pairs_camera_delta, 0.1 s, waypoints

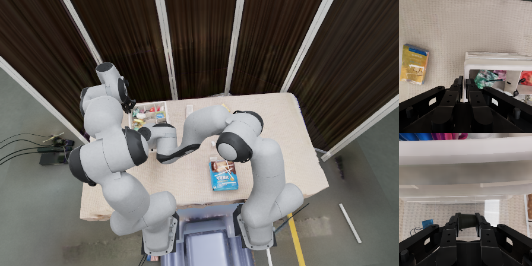R -244 68 1255, -1 18 98, 99 -14 4, 24. L -394 -122 1197, 1 47 88, 98 -16 7, 5. Camera 1226, -2 -48 -88

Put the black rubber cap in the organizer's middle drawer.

R: position x=-13 y=-4 z=+4 rotation rx=+1.4 ry=-1.7 rz=-0.5 grip=-24 | L: position x=+4 y=+4 z=+7 rotation rx=-0.5 ry=+0.3 rz=-0.7 grip=-5
